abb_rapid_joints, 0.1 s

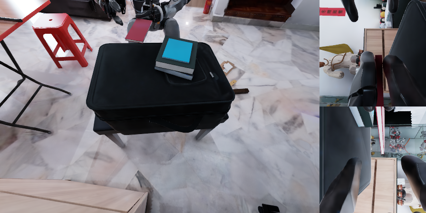R joints 22 -57 17 -11 -53 -15 -27, 223 -164 813, 84 52 -17, 14 9 99, 46. L joints -25 29 -67 10 60 -1 28, 233 -79 804, 50 -86 0, -3 -2 -100, 8. Camera 855 -59 1089, -51 7 -86, 11 99 1
T_ROB_R: MoveAbsJ [22.2,-57.5,17.1,-11.3,-52.9,-15.3,-26.6], vmax, fine, tool0;
T_ROB_R: g_MoveTo 45.8;
T_ROB_L: MoveAbsJ [-24.7,28.9,-67.2,9.9,60.3,-1.1,27.5], vmax, fine, tool0;
T_ROB_L: g_MoveTo 7.8;

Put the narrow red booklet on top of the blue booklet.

T_ROB_R: g_MoveTo 46.4;
T_ROB_L: MoveAbsJ [-26.0,30.7,-66.2,6.3,59.3,-2.6,26.3], vmax, fine, tool0;
T_ROB_L: g_MoveTo 0.0;
